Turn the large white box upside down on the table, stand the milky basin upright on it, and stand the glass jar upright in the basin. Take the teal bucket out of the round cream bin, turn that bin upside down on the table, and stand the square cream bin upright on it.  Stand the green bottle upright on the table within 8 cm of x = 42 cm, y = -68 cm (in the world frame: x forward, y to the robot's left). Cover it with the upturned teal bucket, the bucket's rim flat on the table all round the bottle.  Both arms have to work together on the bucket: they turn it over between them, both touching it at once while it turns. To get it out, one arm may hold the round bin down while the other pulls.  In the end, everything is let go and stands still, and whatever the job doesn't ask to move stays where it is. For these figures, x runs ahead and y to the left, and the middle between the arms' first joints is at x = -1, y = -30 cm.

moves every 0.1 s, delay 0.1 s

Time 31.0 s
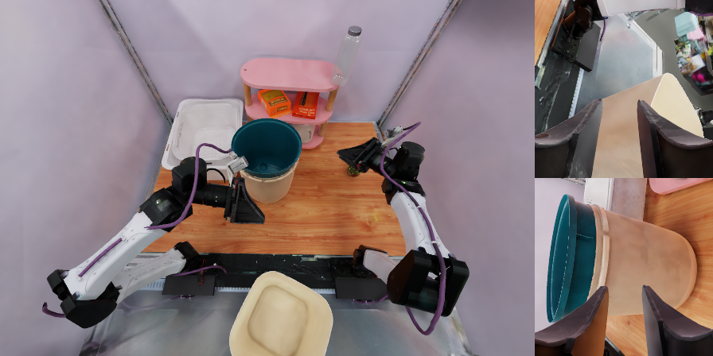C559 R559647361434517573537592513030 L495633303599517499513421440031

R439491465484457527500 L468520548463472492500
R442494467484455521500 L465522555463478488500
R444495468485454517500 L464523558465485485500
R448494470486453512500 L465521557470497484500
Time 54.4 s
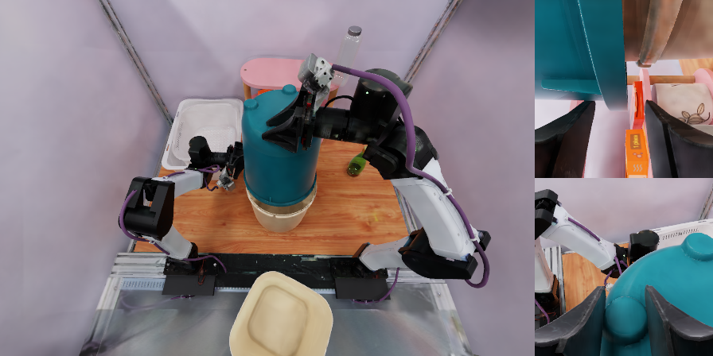C559 R500584329403507525525499597034 L490653366600500494500600501043

R498479502 L499490497496500501500
R498479501 L499491496496500500500
R500480499503499504490 L499493495496500500500
R502479497505499506490 L499494496496500500500
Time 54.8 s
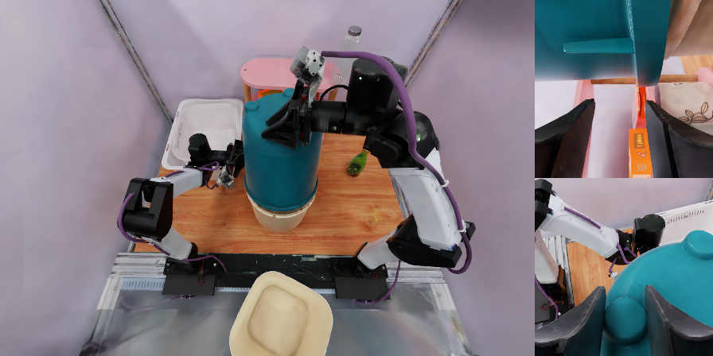C559 R499584331404514525526504596034 L490652366600500494500600501043

R502479497506499506490 L499495496496500500500
R502479496506499506490 L499495496496500500500
R502478496506499506490 L499497497496500500500
R502479496506499506490 L499500498497500500500
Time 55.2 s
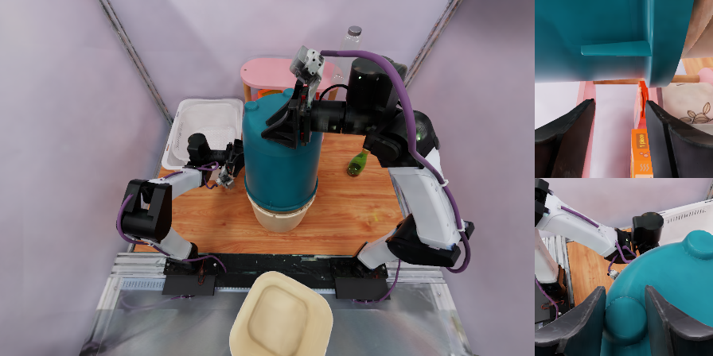C559 R499584331404514525526504596034 L490650366600500494500600500043

R502479497506499506490 L500502499
R501480499506499506490 L500503500
R501481499506499506490 L500503500
R500483499505499505490 L500502500
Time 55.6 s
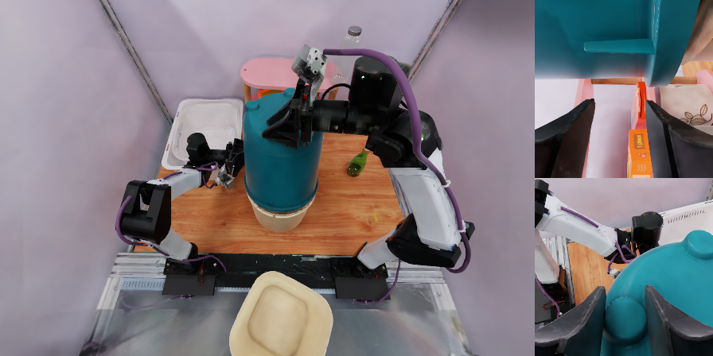C559 R500582330404513525526504596034 L490650366600500494500600498043

R499487500505500504490 L500502500
R500491501503500503490 L500502500
R499495502 L500502499
L500503499
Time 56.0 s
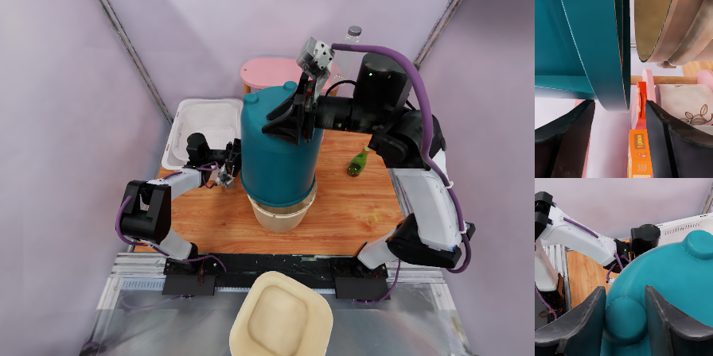C559 R499579330404508525525501597034 L490649366600500494500600498043

L500503500
R500502501 L500503500
R500502501 L500502500
R500502501 L500502500
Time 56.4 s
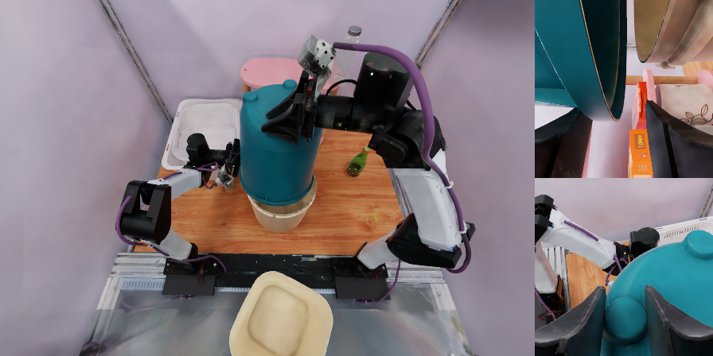C559 R499578330404508525525501597034 L490650365600500494500600498043

R500503500
R500502500
R500502500
R500502501
R500502501
R500502500 L486501513498499501500
R500502500 L471501525497499501500
R512496509499510498490 L462499528489488500540
R524491518498520497490 L460495524482478499540
R539487527498527498490 L465493509476471497530
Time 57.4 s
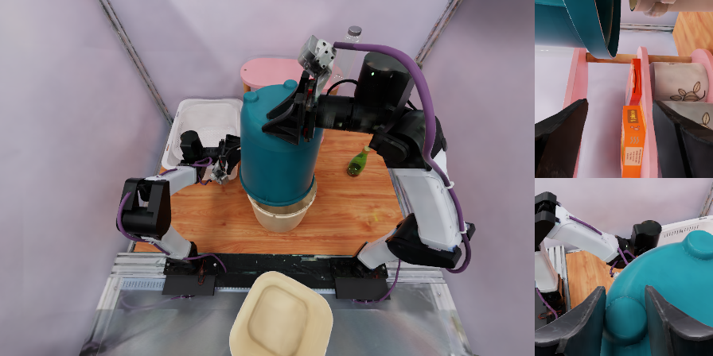C559 R501576330405508529529501596034 L479652373600501506500600490082

R547490534499531499490 L465490501474465496500
R553501541497532498490 L459492495471464492500
R556505542496533497490 L453501493467465489500
R559502539497532498490 L457518484463475485500
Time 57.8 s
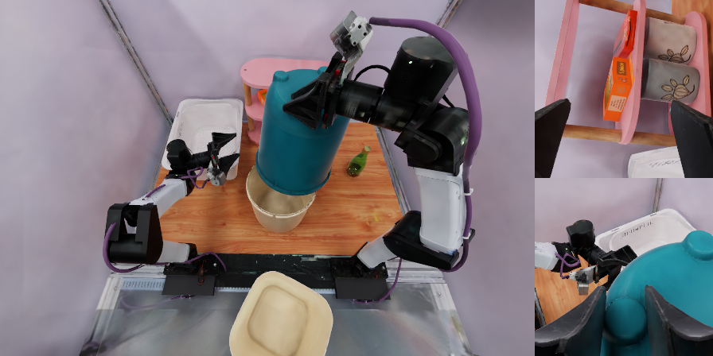C559 R515573341417507555555501583034 L469649370593501537510595472084

R561497536500532500490 L464527476462485483500
R559497537501531500490 L480536462462499482500
R559499539501531500490 L494540452463511481500
R557500541501531501490 L514543443465521482500
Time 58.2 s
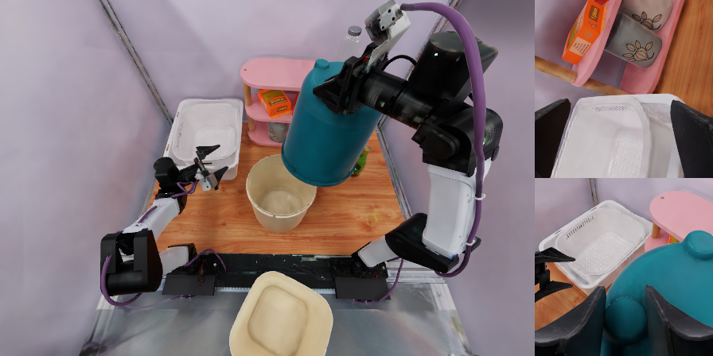C559 R533571352437507578578500563034 L458661361587503549530576442084

R556502544501531501490 L527544439466528483500
R554505546502530501490 L538546441467529487500
R554504547503529501490 L545546444468529489500
R553507547504528501490 L545537453472523492500
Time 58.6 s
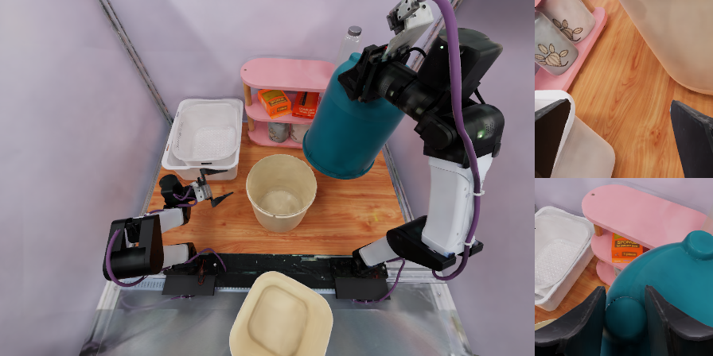C559 R548575365463509592593500538034 L467679345596502527524543413084

R552508546505527501490 L541532463474516494500
R549513544504525501490 L525513479486508497500
R548515541504523501490 L513499493495503498500
R544513535504520501490 L503492502
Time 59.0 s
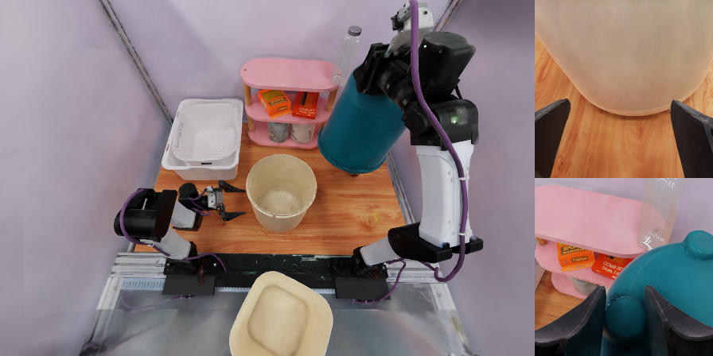C559 R563583380486511598599499514034 L477689335599503513512520403084

R540512530505518501490 L501493503
R533509523505515501490 L501495502
R528509520505513500490 L501496501
R524504515506512500490 L501496501
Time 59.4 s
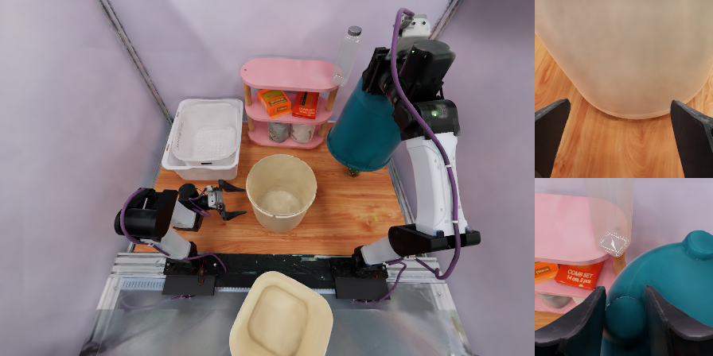C559 R572591389500512599600499500034 L477688336599502513513520403084

R523500512507512500490 L501497501
R518498509509510501490 L501498501
R515498507511509501490 L501498501
R512516503509506501490 L501498501
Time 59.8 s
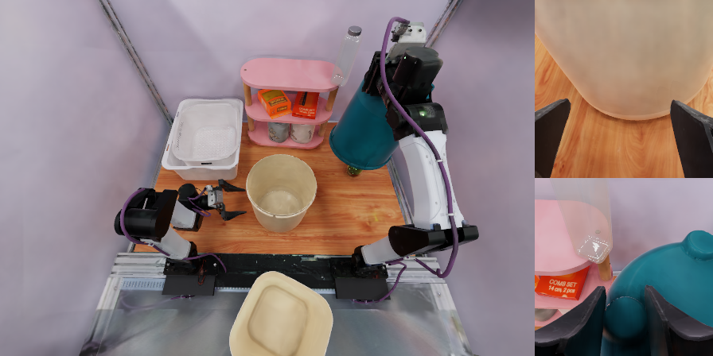C559 R576596394507510599600499493034 L477688336599502513513519403084

R509531499508505501490 L501498501
R508543497507504501490 L501498502
R507546497507504501490 L500498502
R506543499509503501490 L500498502
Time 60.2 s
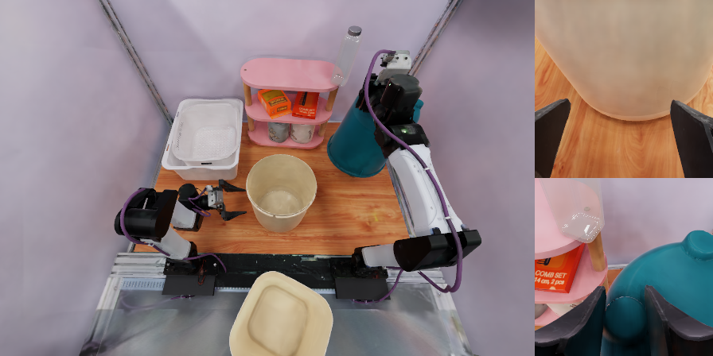C559 R577615393509511599600499491034 L477688335599502513512519403084

R505541500509503501490 L500498502
R505542500508503501490 L500499502
R505544499507503500490
R505539499506503500490
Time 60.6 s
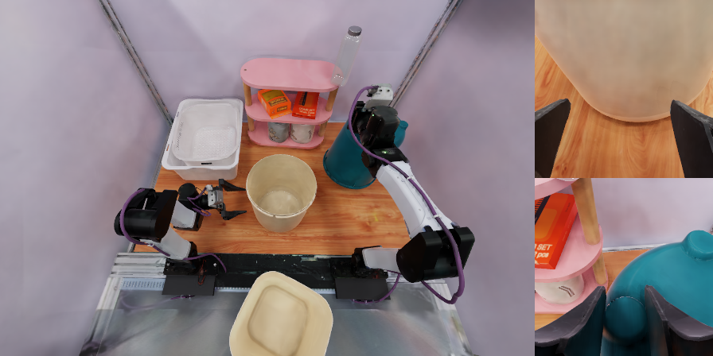C559 R577636393510512599600499491034 L477687336599501513512521403084

R505534498505503500490
R505521499505503500490
R504522498502502500490
R504521498
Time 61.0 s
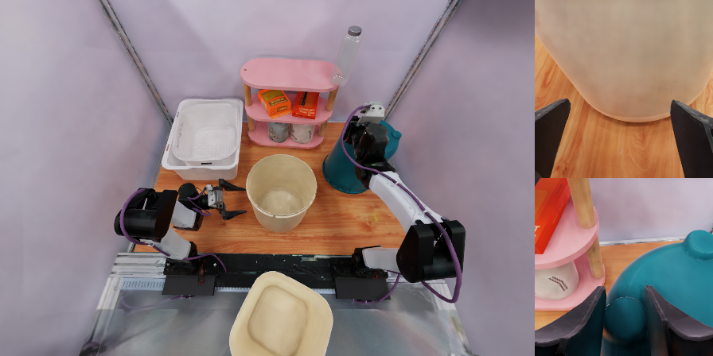C559 R578644392510506599599499490034 L477687336599501513512521403084

R503520498497502500490
R503518498495502500490
R503519498495502500490
R503518498495502500525
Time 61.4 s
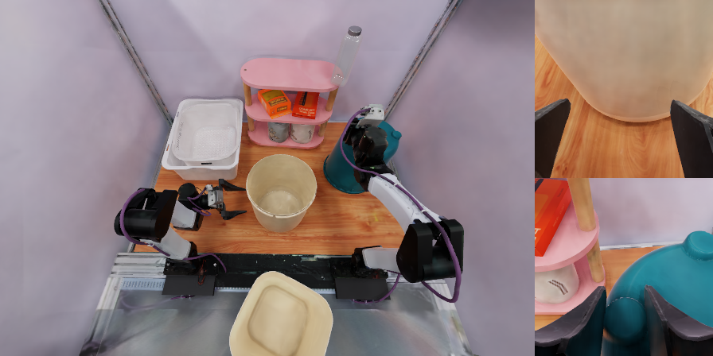C559 R578644392510505599599499490033 L477687336599501513512521403084

R503518498495502500525
R503518498494502500524
R503517498494502500500
R502515499495501500500
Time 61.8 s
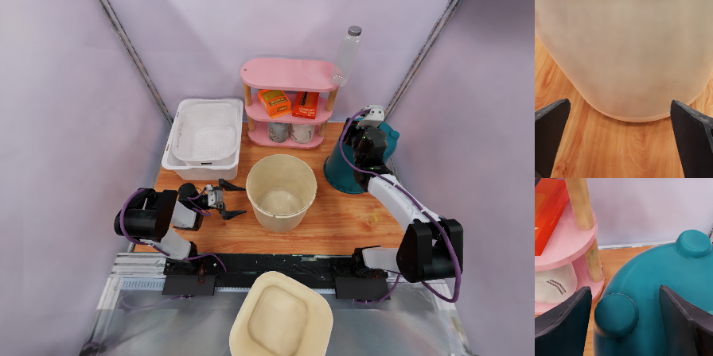C559 R579645392511505599599499489057 L477687336599501513512521403084

R501514499495500500500
R500512500495500500500
R499494495496500500500
R498479490496500500500
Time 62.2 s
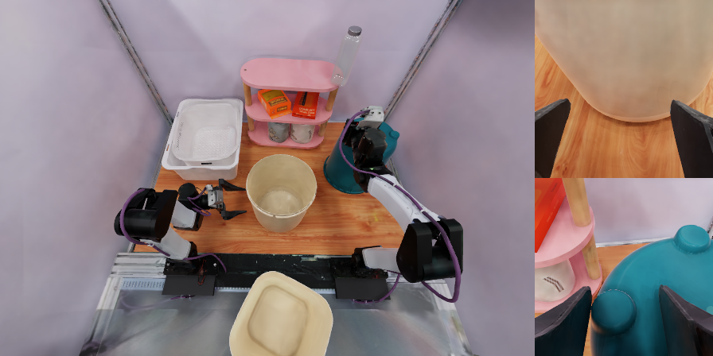C559 R579646392512506599599499488057 L477687336599501513512521403084

R498468487496500500500
R499457484
R490457480500490492500
R481463476500480483500
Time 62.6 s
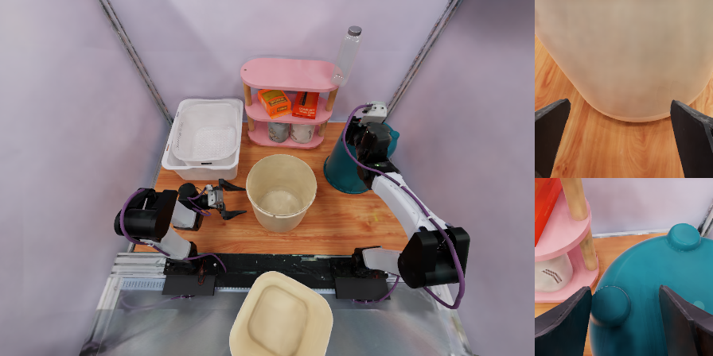C559 R580640389513512598599497487057 L477687336599501513512521403084

R472477470500470473528
R466485468502464467528
R463492466506461464520
R464502464508460462500
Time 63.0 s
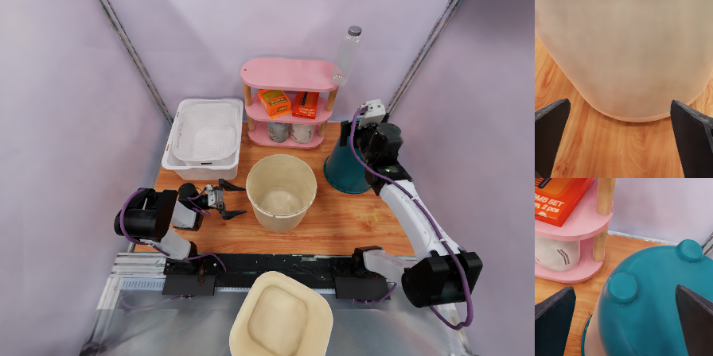C559 R572636380488513599595473515085 L477687336599501513512521403084

R466509463511460461500
R468511462514460461500
R471519459516459462500
R473525456517458463500
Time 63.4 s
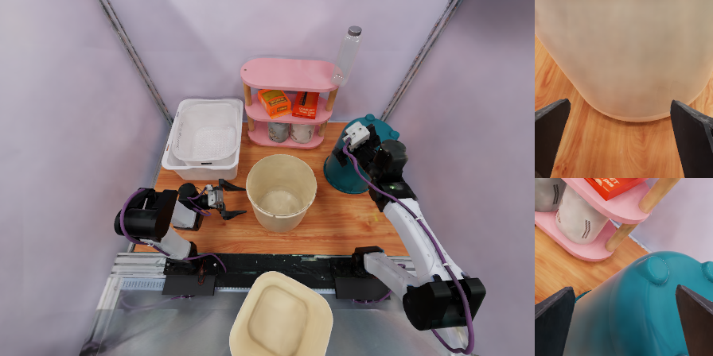C559 R566643368460516590571442541085 L477687336599501513512520403084

R474540454512456470500
R472551452508455476500
R467561453500455488500
R462566452494456497500
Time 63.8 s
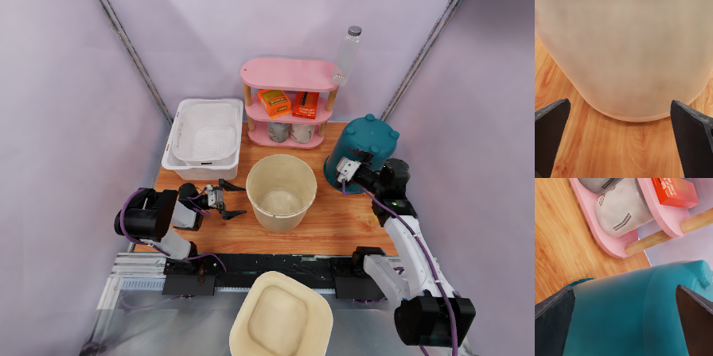C559 R563660356436526573536427558085 L477687336599501513512520403084

R455564453489458506500
R451562455487459512500
R452553459488463516500
R453541463491465518500
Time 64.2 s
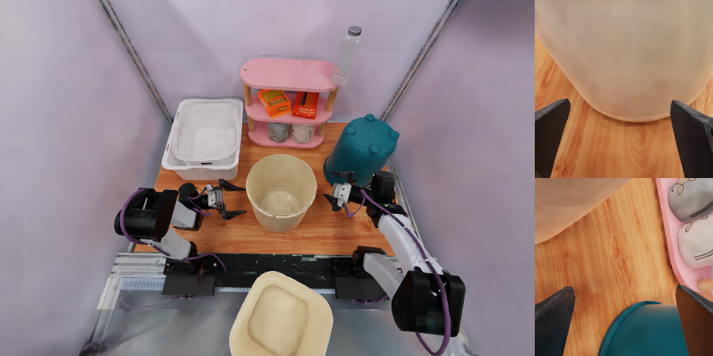C559 R553685344415532542518443580085 L477687336599501513512520403084

R464513475500474515500
R476492487507482512500
R486481494510489509500
R489483495508492507500
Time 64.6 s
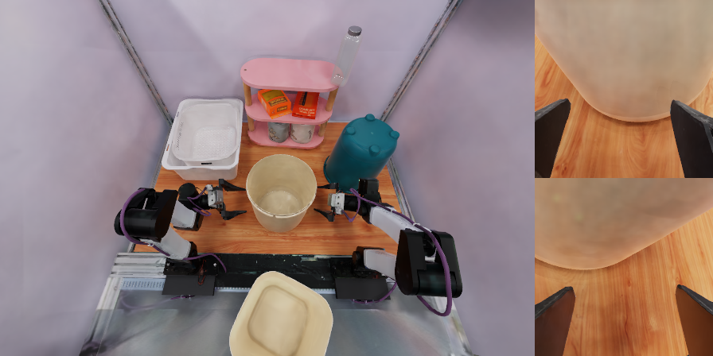C559 R546691340407526526509449585085 L477687336599501513512520403084

R491487494506493506500
R492489493504493505500
R493490494503494504500
R494492495502496503500
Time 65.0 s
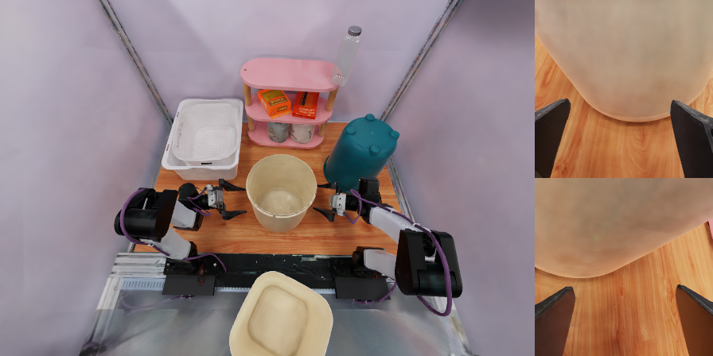C559 R545690339405522523508445583085 L477687336599501513512520403084

R496495497501498502500
R498497499
hold
R501502500
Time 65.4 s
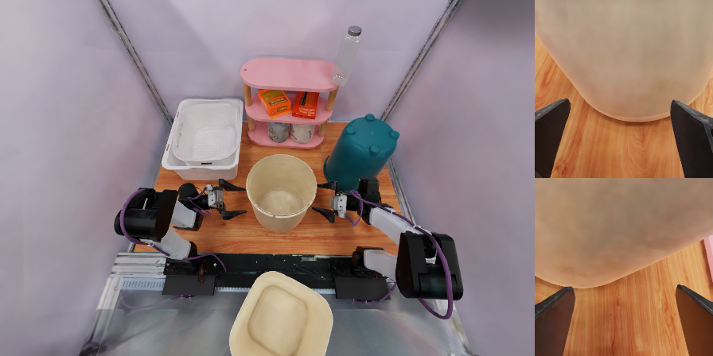C559 R543688338404520521506443582085 L477687336599501513512520403084

R501503500
R501503500
R501502500
R501502500
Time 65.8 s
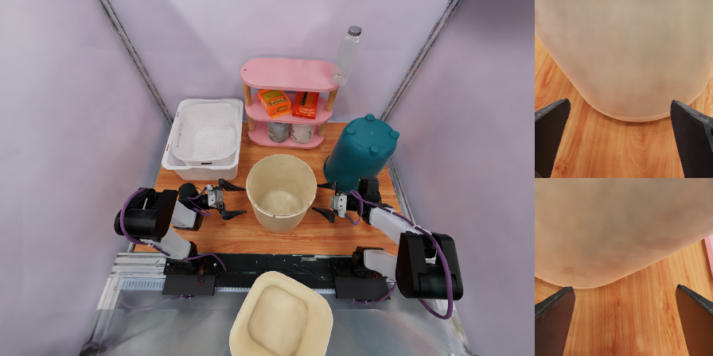C559 R543688338404520521507444582085 L477687336599501513512520403084

R501502500
R501502500
R501502500
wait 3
R494500500500498500500 L506500499500502500500
R488499498500495500500 L512499499500503500500
R482499497500493501500 L518499499501505500500
R480498497500493501500 L519499499501505500500
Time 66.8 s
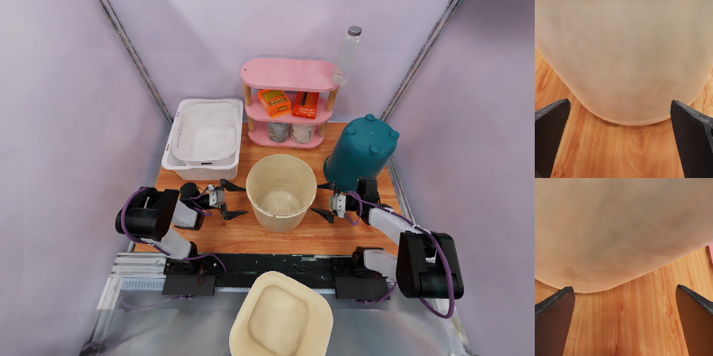C559 R541688337403519517503445583085 L480687335600501509508521403084

R480496499501493501500 L519500501501504500500
R480496500501493501500 L518499501501504500500
R486497501501496501500 L512499501
R490496500501496501500 L507498501
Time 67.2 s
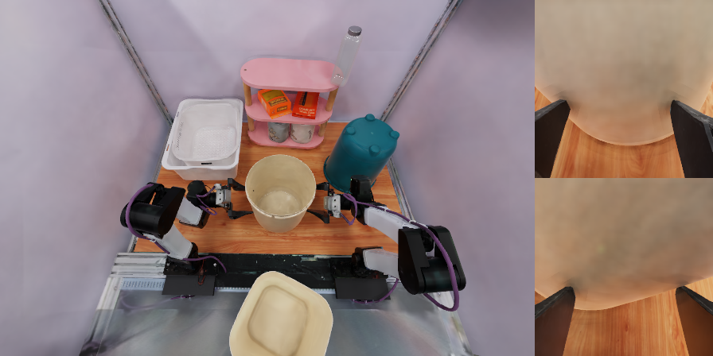C559 R537689337403520513500446584085 L485687336600502505505520402085

R490494498502496502500 L506498499
R490493497502495502500 L506498498
R490493496502495502500 L506498498
R490493496502494502500 L506498497
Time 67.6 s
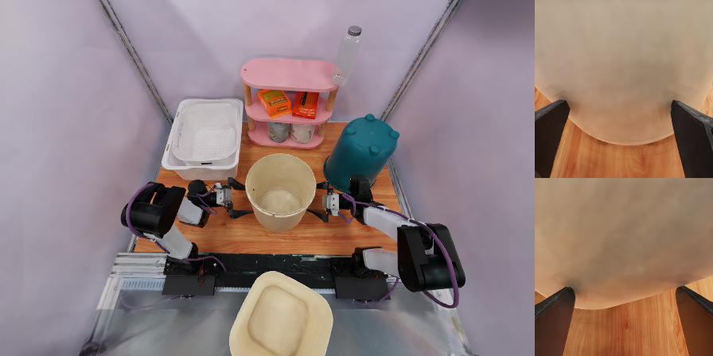C559 R537689337403520514501446584085 L485687336600502506505520402085

R490493496502494502500 L506498497
R490493496502494502500 L506498497
R490493496503494502500 L506498497
R490493496502494502500 L506498497
R490493496503494502500 L506498497
R490493496502494502500 L506498497
R490493496503494502500 L506498497
R489480489501493504500 L504485492500503498500
R488466483500492505500 L502472486498503497500
R486453469493492508500 L499459474491504496500
R485443458487491510500 L495450465486505494500
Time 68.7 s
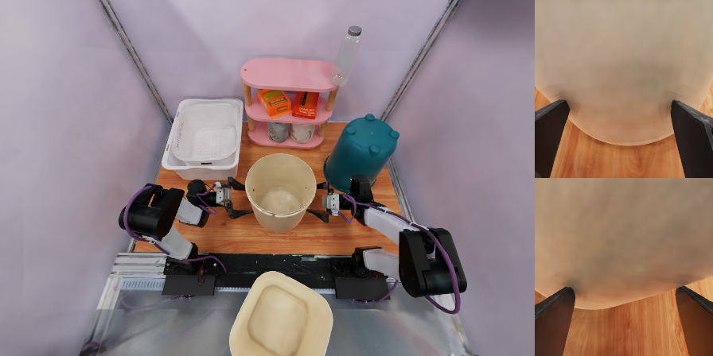C559 R537685335403520515502447585085 L485682335600500505504518402085

R484445450477491512500 L494454458475505494500
R485450445467492513500 L494465457464505495500
R488456449461493514500 L496473461457505496500
R490459453458494514500 L498477465454506496500
